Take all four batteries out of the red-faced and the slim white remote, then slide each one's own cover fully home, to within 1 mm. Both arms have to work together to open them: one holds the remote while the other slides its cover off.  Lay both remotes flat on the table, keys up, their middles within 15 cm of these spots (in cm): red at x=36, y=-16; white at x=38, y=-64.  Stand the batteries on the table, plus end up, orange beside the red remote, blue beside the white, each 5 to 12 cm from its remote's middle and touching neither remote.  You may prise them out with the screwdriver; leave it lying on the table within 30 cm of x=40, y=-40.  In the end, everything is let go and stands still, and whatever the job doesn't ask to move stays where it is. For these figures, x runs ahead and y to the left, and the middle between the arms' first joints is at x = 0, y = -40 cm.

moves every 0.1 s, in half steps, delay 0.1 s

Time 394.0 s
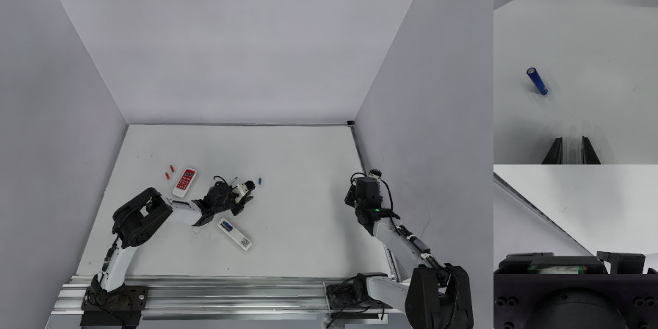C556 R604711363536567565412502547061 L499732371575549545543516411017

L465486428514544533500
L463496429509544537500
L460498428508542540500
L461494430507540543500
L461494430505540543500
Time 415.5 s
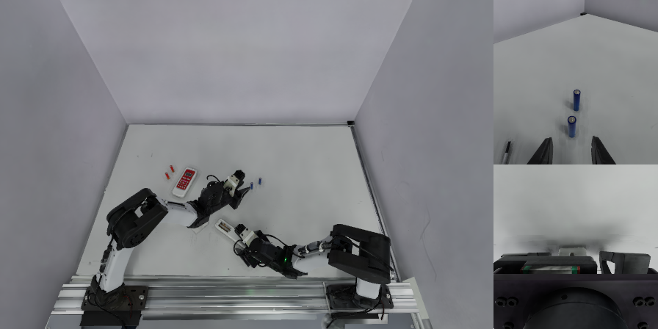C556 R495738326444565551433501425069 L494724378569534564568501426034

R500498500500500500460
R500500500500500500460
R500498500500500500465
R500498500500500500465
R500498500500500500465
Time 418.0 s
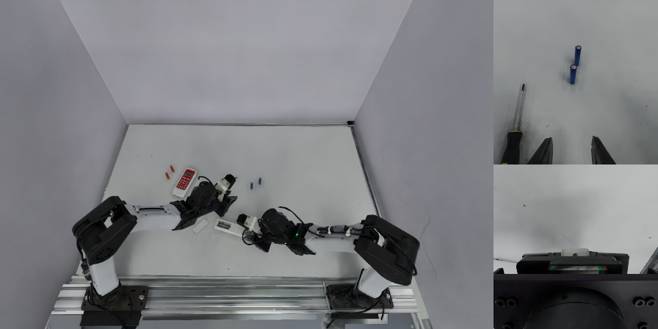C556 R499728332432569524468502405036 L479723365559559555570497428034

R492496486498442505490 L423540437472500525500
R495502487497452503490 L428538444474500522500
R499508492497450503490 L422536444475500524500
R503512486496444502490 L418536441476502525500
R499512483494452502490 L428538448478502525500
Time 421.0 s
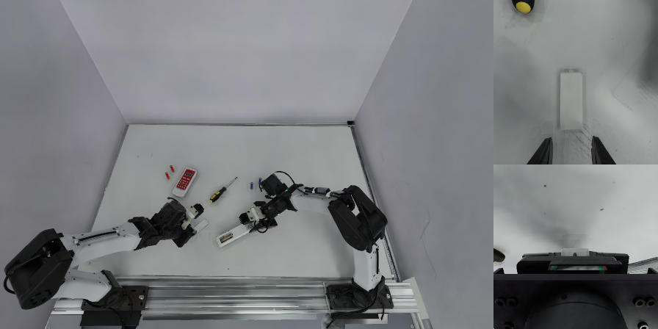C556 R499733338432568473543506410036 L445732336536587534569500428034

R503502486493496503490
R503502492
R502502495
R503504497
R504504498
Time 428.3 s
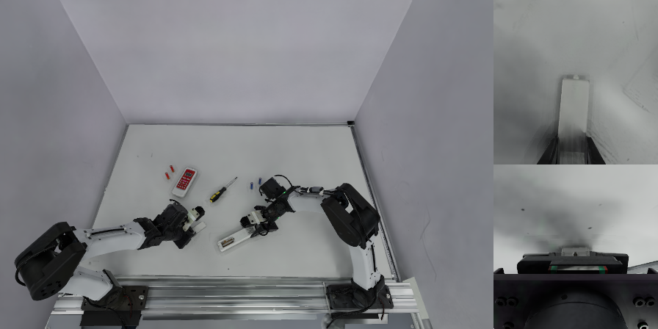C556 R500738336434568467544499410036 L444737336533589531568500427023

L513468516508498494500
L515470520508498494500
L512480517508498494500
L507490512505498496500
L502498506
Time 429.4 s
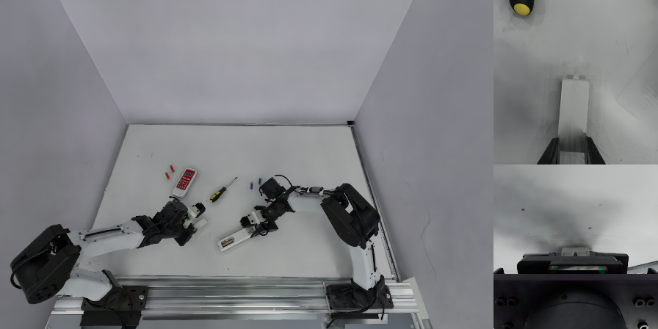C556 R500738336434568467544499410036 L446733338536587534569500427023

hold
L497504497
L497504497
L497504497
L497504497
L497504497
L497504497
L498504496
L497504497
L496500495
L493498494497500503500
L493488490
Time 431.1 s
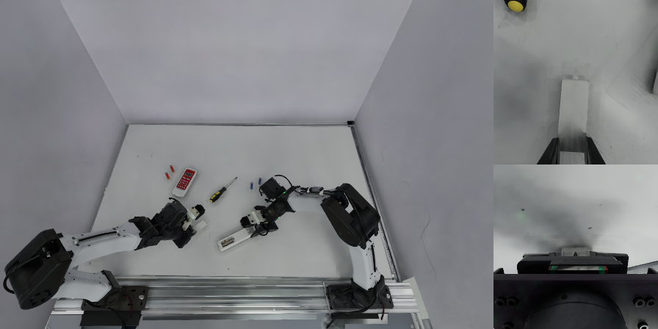C556 R500738336434568467544499410036 L447730334537587532567499425023

L561474465506510498500
L562478463504512498500
L559480466504512498500
L554482473504510500500
L544488477503508501500
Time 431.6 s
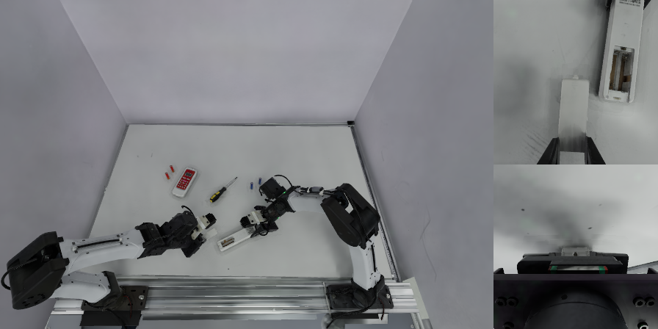C556 R500738336434568467544499410036 L458727326543586529558499418023

L538498482502506504500
L531500487502504504500
L529500492503504503500
L527498493
L524496501
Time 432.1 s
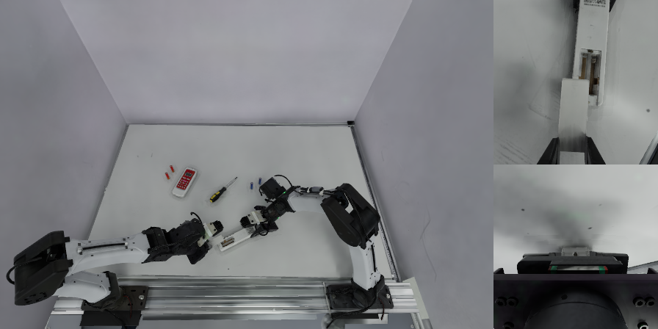C556 R500738336434568467544499410036 L462728321543586527554500416023

L523498503504502498500
L524500505
L526500504
L524504505
L520506507
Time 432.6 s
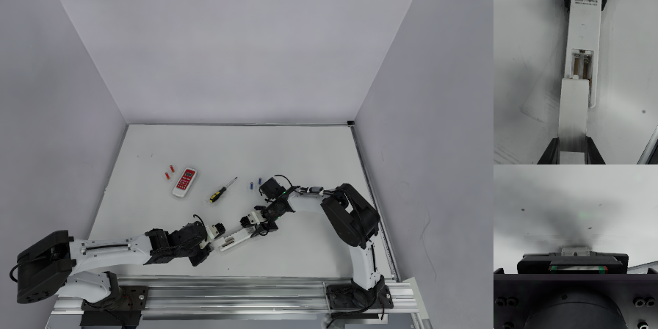C556 R500738336434568467544499410036 L464729320543586526552500415023

L517502508
L514500507
L514498507
L511498506
L511500506
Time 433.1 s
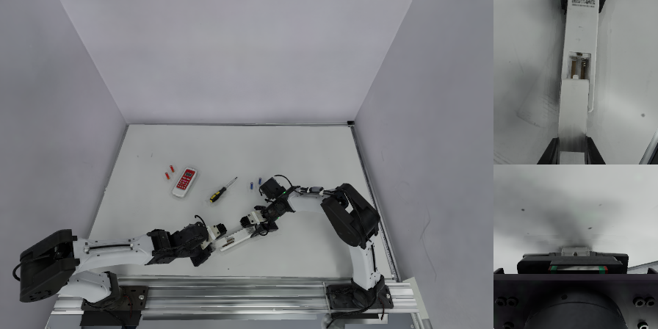C556 R500738336434568467544499410036 L465729320544586527552500415023

L511498506
L511494506
L509490507
L506492504
hold
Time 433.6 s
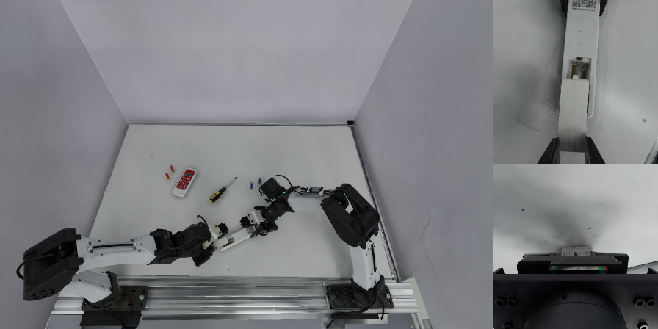C556 R500738336434568467544499410036 L466729321543586528553501415023

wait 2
L500502500496502502500
L500506500
L502512499493502503500
L502520495489502505500
L501518493489504505500
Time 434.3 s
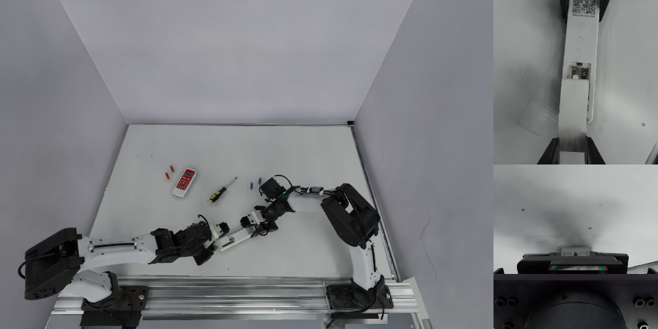C556 R500738336434568467544499410036 L467730321543586528553501415023

L500518496486504504500
L498518494484502503500
L498520494484502504500
L494520492486504504500
L493516490489504505500
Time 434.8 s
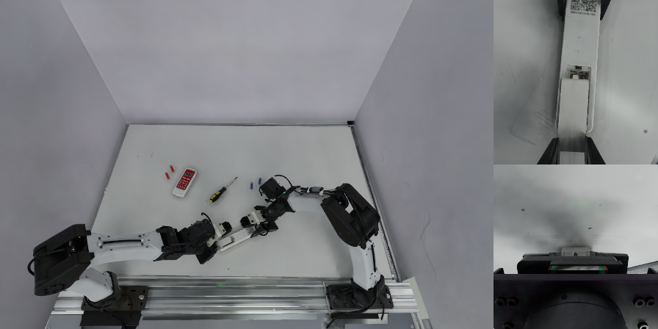C556 R500738336434568467544499410036 L469732322542587524552497415023

L492510491491502504500
L491510493493502503500
L491508493493502503500
L491510493493502503500
L491510493493502503500
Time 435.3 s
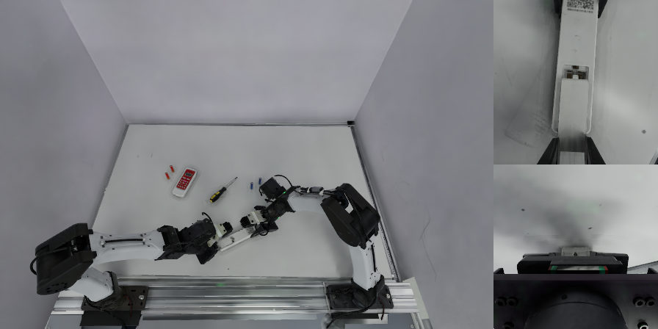C556 R500738336434568467544499410036 L469732321543588522552496415023

L491508495495502504500
L494506496
L497502497
L497502497
L497502497
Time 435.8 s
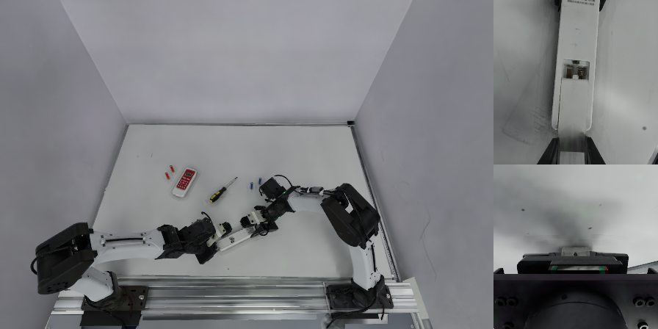C556 R500738336434568467544499410036 L468733321542589520552494415023

L497502497
L497502497
L497502497
L497502497
L497502499
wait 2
L499502498
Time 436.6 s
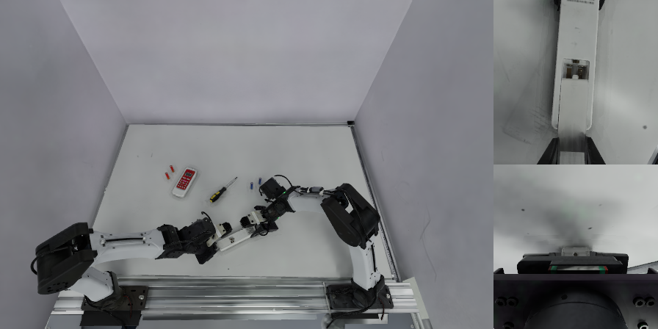C556 R500738336434568467544500410036 L468733321542589520552495415023

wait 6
L498502501
L496502502
L495504504
L495504504
L493504505503500503500
L494504507506500504500
L494504507509498505500
L495504504511498506500
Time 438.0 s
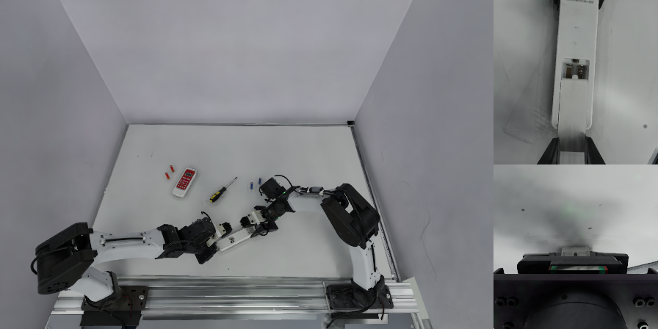C556 R500738336434568467544500410036 L468733321542589520551495414023

L498504505511498506500
L497504503512498508500
L499502503509500505500
L500502500506500504500
hold
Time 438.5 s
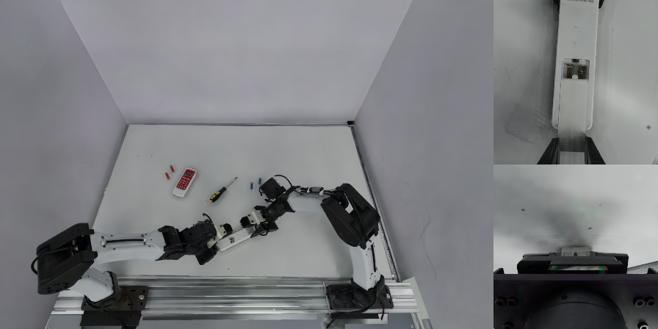C556 R500738336434568467544500410036 L468733321540589523551499414023

hold
hold
hold
hold
hold
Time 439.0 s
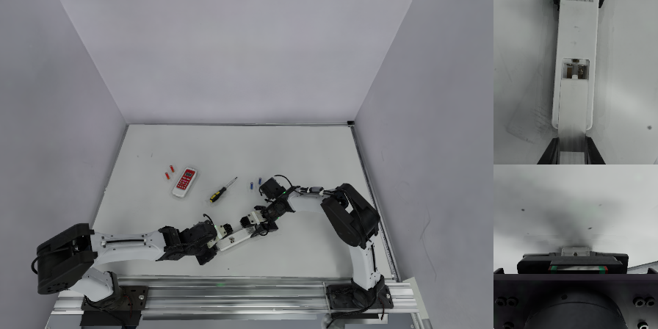C556 R500738336434568467544500410036 L468733321539589524551501414023

hold
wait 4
L500500500497500499500
L500498500
L500498500497500499514
L500498500497500499514
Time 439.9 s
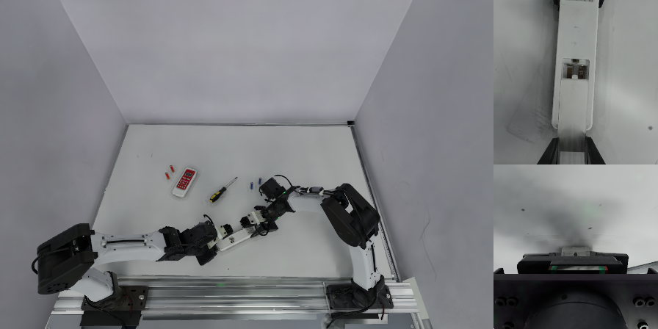C556 R500738336434568467544500410036 L468733321539589524551501414024

L492498497497502499512
L492490497499504494500
L489488494501506493500
L483488492501508493500
L482486494501508493500
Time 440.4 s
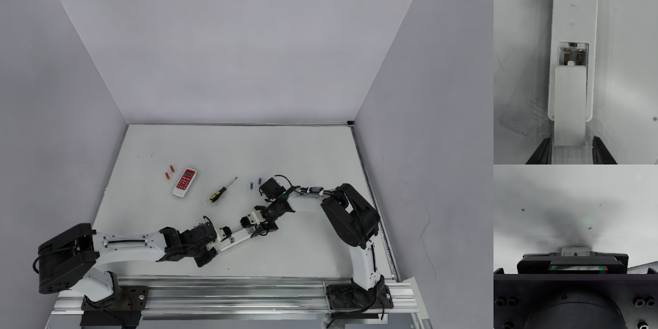C556 R500738336434568467544500410036 L465735319536591521549501413036

L483484496503508492500
L486486497503506492500
L485488496503506492500
L485488496501506493500
L488488498503506492500
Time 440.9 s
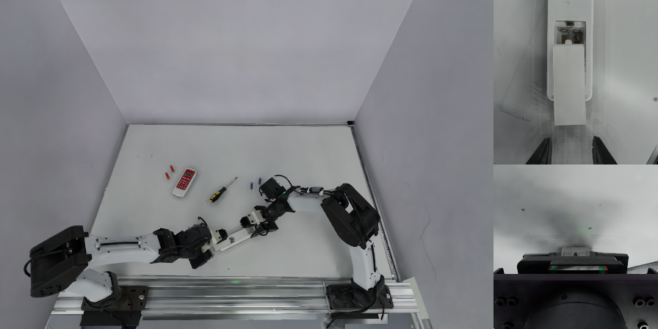C556 R500738336434568467544500410036 L462735318536591519546501411036

L494486501503504492500
L498486501503504492500
L502486504503502492500
L502486504503502492500
L502486504503500492500
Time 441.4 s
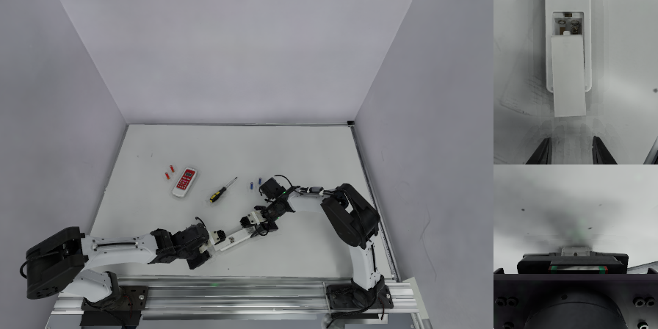C556 R500738336434568467544500410036 L461735317537591519544501410036

L502488504501500493500
L505492502501500493500
L505496502
L505498502
L505498502
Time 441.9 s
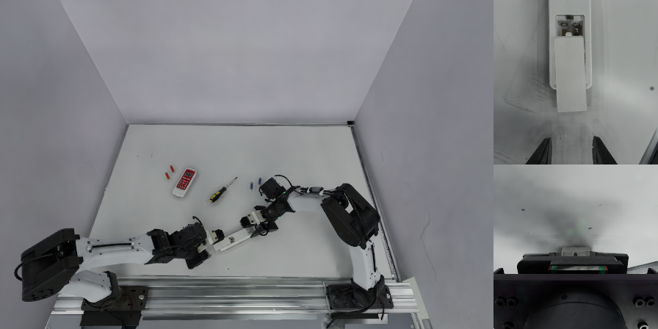C556 R500738336434568467544500410036 L460734317539590519544500410036

L505496502
L503498503
hold
hold
hold
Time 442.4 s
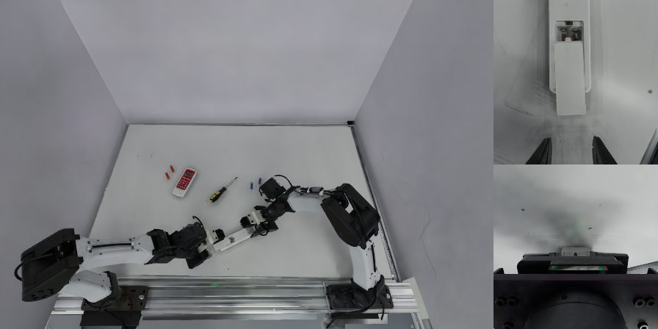C556 R500738336434568467544500410036 L461733318540589520544500410036

hold
L503500503
L509500505502500499500
L515502509501500497500
L521504513503500497500
L523506514
L525506513501500497500
L528502514
L529496516
